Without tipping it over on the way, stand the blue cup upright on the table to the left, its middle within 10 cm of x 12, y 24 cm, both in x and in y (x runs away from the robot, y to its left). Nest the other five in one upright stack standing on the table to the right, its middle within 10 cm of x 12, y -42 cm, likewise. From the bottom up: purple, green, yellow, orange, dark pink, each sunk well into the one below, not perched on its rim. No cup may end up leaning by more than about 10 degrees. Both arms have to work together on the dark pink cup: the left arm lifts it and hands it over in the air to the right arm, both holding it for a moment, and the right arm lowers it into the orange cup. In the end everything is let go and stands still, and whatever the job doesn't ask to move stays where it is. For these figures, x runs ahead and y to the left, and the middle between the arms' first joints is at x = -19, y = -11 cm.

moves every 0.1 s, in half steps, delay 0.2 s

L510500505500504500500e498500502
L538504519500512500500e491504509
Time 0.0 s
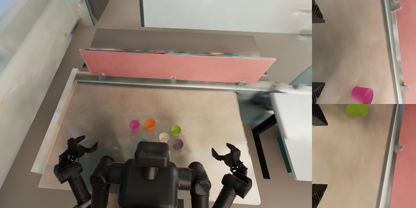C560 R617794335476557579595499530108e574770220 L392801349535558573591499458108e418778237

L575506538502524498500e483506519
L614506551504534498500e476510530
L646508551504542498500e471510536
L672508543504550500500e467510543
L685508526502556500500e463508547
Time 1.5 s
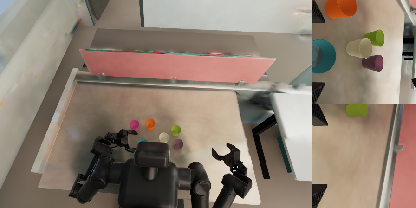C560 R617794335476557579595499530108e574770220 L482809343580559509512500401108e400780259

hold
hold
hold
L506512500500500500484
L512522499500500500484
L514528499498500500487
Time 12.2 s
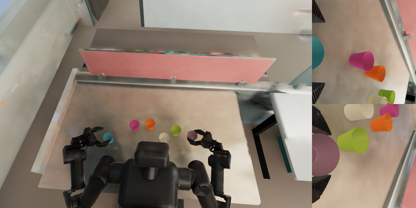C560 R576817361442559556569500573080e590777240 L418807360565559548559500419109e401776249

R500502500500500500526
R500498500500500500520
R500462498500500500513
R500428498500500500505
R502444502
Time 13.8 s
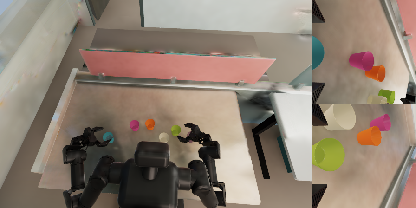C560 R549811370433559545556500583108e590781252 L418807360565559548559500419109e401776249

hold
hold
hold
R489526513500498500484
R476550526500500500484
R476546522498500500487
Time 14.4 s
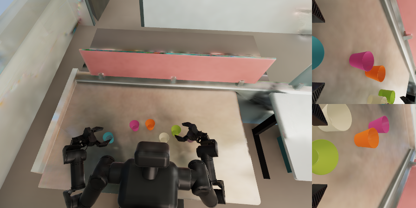C560 R547813371433558545555499583106e589782254 L418807360565559548559500419109e401776249

R483522509498498502477
R494506504500500500483
R498502502500500500487
R498500500500500500495
R498470500
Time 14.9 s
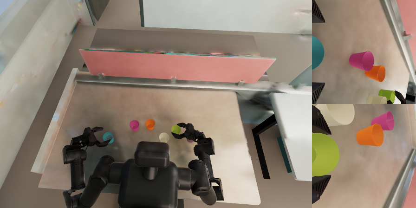C560 R544819374433559545555500583079e588783257 L418807360565559548559500419109e401776249

R498440500
R500418504
R502416504504500500507
R518414497
R531414490
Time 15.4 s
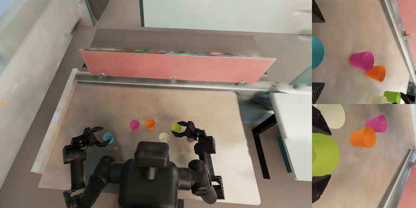C560 R544806373432559544555501583079e590783259 L418807360565559548559500419109e401776249

R526448496
R510480503
hold
hold
hold
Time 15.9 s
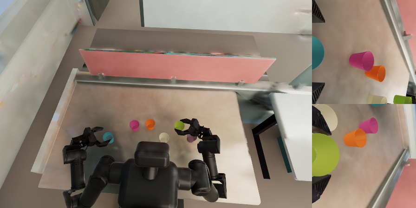C560 R547795372433558545555500583079e593781260 L418807360565559548559500419109e401776249

hold
R516498495500502500500e499500492
R555498484500510502500e495498466
R602500468500520504500e489494435
R629504450498524502500e484488417
R626506442498524498500e484486421
R589504455500518496500e488488443
R538504477500508498500e494494472
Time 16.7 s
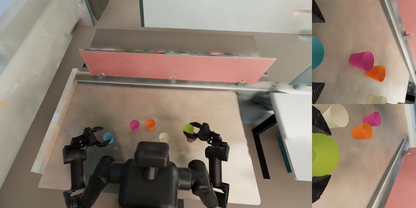C560 R570795364439558554567501575079e592780250 L418807360565559548559500419109e401776249

R508502493
hold
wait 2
R500530498
R500560498
R498580496
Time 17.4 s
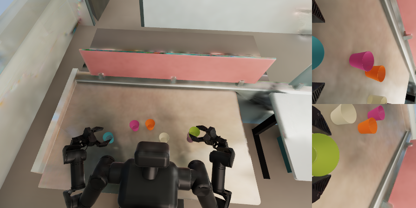C560 R575796362441558557569499573079e590779244 L418807360565559548559500419109e401776249

R498558496
R498548496
R498546500e505492492
R498532498e511490491
R498514494498498498514
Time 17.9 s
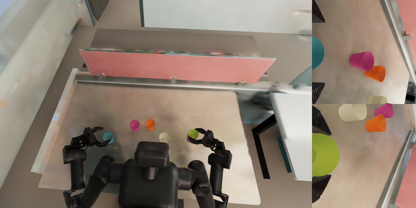C560 R576811361441558557569500572079e587779241 L418807360565559548559500419109e401776249

R498504498500500498513
R498502500500500500526
R498500500500500500520
R498464500500500500514
R498428500500500500506e527490506
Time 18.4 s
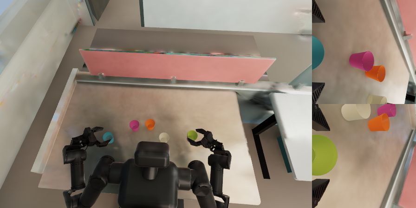C560 R576812361442558556569500572102e588778240 L418807360565559548559500419109e401776249

R502444504e523490506
R504480502
hold
hold
hold
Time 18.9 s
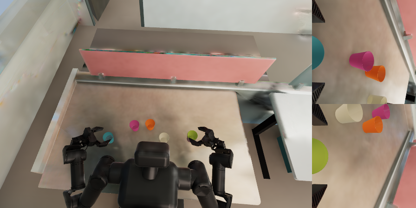C560 R575804361441558556569500573108e591777242 L418807360565559548559500419109e401776249

R486502503500496500500e505502508
R446508508500484502500e506506520
R392516508500470502500e507510534
R352520503500460502500e507514544
R331520489500454502500e508514550
R332522475500452500500e508512550
R349522463500454498500e507510546
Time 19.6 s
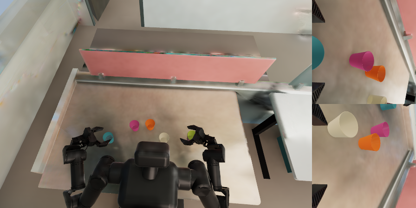C560 R548807361428558539548500588108e592779248 L418807360565559548559500419109e401776249

R383516461500464498500e507506538
R428510471500476500500e504502522
R471504488500490500500e503502510
R494502500
R500502502
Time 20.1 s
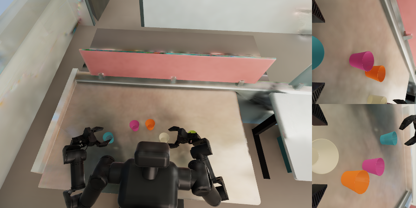C560 R523811354421558519524500597108e593780255 L418807360565559548559500419109e401776249

hold
hold
hold
R485526507500500500484
R469550514500500500484
R469544508500498500486
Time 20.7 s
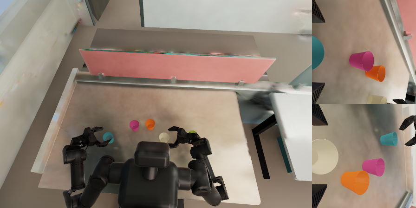C560 R522814355422559520524500597102e593781256 L418807360565559548559500419109e401776249

R482520503500498500477
R494506502500500502483
R496500500500500502487
R498498500500500500495
R498468500
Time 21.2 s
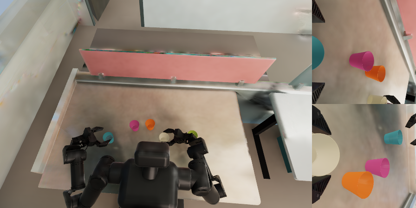C560 R519819356421559519523500597080e591782258 L418807360565559548559500419109e401776249

R498440500
R498412502
R502402504502500502506
R521394506
R541396507
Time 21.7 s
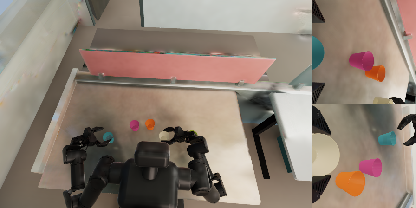C560 R519802355421559518523502597080e593781261 L418807360565559548559500419109e401776249

R531436508
R513476507
hold
hold
hold
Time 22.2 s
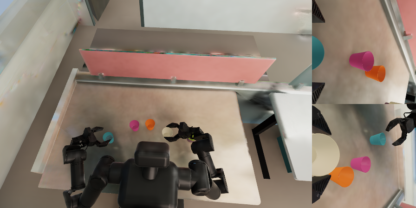C560 R524791356421558519524500597080e595781264 L418807360565559548559500419109e401776249

R510498505500504500500e500500498
R535498515500512500500e499500486
R572496527500524502500e496500470
R607498532500534504500e493498454
R635502528498542502500e492496444
R652504517498544500500e489494441
R653504504500544500500e489492439
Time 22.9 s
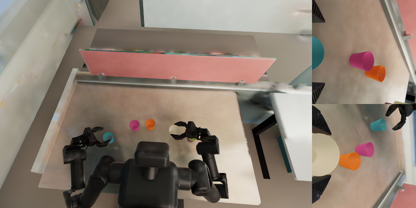C560 R548790363428558539548500588080e594780257 L418807360565559548559500419109e401776249

R644506493498540498500e490490443
R617506485498530498500e493490456
R573504486498518498500e494494470
R531504492498508500500e495498486
R506502498
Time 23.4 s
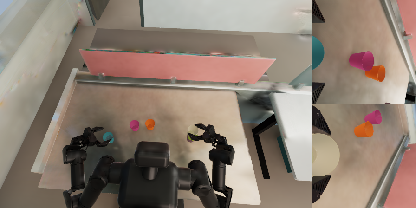C560 R575791362441559555568500573080e593778247 L418807360565559548559500419109e401776249

hold
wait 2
R500532498
R500562498
R498580496
R496558496
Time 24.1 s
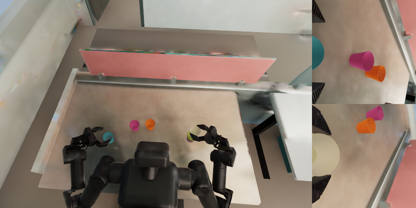C560 R576796362441558556569499573080e591778245 L418807360565559548559500419109e401776249

R498546496
R498544498
R498532498
R498514498500500500514e507492491
R500504500502500498512e511490491
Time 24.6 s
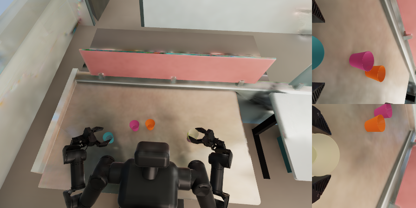C560 R576808361441559556569501573080e588779242 L418807360565559548559500419109e401776249

R500506496498500498526
R498502498498500500520
R496462500500500500514
R496426500500498500506
R500442504
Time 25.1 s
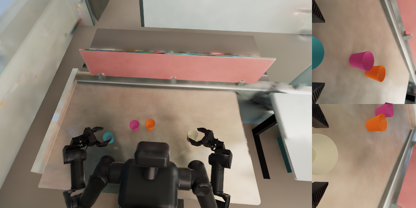C560 R575807361441559555570502572107e589778241 L418807360565559548559500419109e401776249

R504478506
hold
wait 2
R494500504e498502502
R475506516502498504500e495508514
R446512532503492508500e490518531
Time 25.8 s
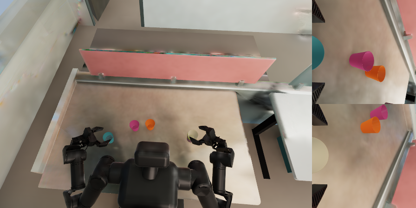C560 R575800362441559556569501572108e591778244 L418807360565559548559500419109e401776249

R417518544501488512500e488524551
R392516556501484512500e487528567
R370518560501480512500e484528579
R352514559501474510500e481526588
R340514552501472508500e479520594
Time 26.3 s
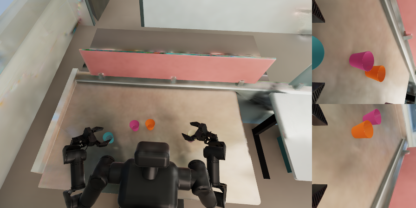C560 R554804373431553549560505579108e589782256 L418807360565559548559500419109e401776249

R335510545502470504500e479514596
R340510532502470498500e479508594
R349510524502470494500e479500592
R367512514503472490500e480496584
R388514507505474488500e483492571
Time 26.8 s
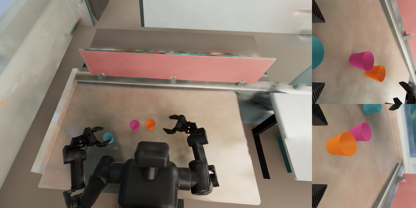C560 R513808383420553529537505593108e584785279 L418807360565559548559500419109e401776249

R410514501503478490500e486490559
R436512499503486492500e489492543
R462508499504492494500e494494525
R484504497e497498510
R496502500
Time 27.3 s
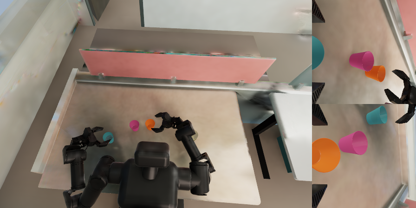C560 R496811383421558520524500597108e581784291 L418807360565559548559500419109e401776249

hold
hold
hold
R483526507500500500484
R467550513500500500484
R468548506498498500486
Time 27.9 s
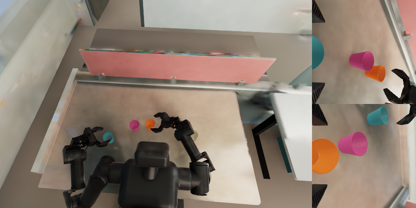C560 R494814385421558520524499597102e580784292 L418807360565559548559500419109e401776249

R482524503498498500477
R494506504500500500483
R496500502500500500487e513494507
R498498500500500500495e515494507
R504470500
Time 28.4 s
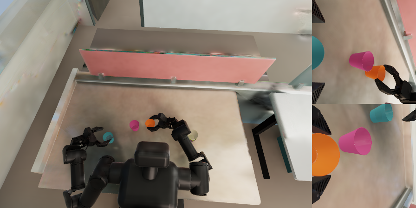C560 R490819386421558519524501597080e578784294 L418807360565559548559500419109e401776249

R500442500
R496414502
R500406504504500500506
R502402504
R500402504
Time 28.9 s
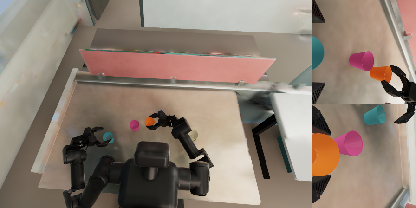C560 R491803385422559518524501597080e580781299 L418807360565559548559500419109e401776249

R518402501
R536402493
R530440498
R510478503
hold
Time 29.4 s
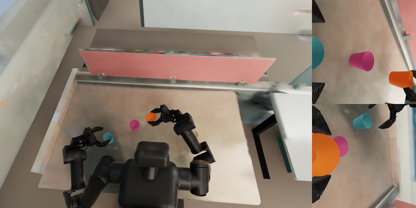C560 R495784384422559519524499597080e582778304 L418807360565559548559500419109e401776249

hold
R506498500498502502500e500502494
R518494501498506506500e503510482
R540490503499512512500e503518462
R562490501497518514500e506524443
R588494499497526516500e506528425
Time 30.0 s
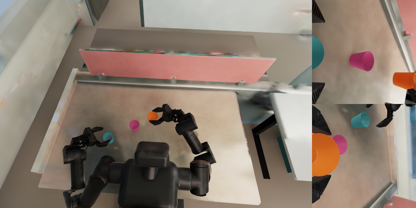C560 R501783385420555523529502596080e583780298 L418807360565559548559500419109e401776249

R610498494497532516500e509528409
R633508486497536512500e510524397
R651512476498538506500e510518389
R662518464498538502500e509510385
R665522451496540496500e509500383
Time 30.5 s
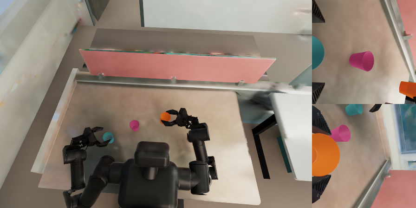C560 R528783383423548543552507585080e585784279 L418807360565559548559500419109e401776249

R660522442495538490500e509490387
R645518435497532486500e508482393
R627514432495528486500e507478403
R604508438495524486500e506478421
R577504452497516486500e504480442
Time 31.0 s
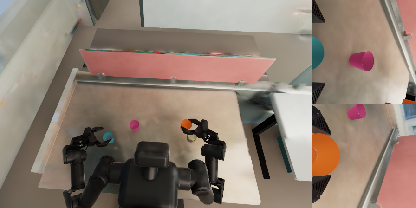C560 R568787367445555563577503564080e588782254 L418807360565559548559500419109e401776249

R546502468497510492500e501486464
R519502487e499494484
R504500496
hold
hold
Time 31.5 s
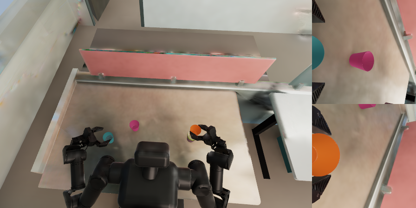C560 R576787362452559565581500559080e587780244 L418807360565559548559500419109e401776249

hold
R502530500
R502560500
R498580496
R496560494
R496550494e502488478
R498546498e508486479
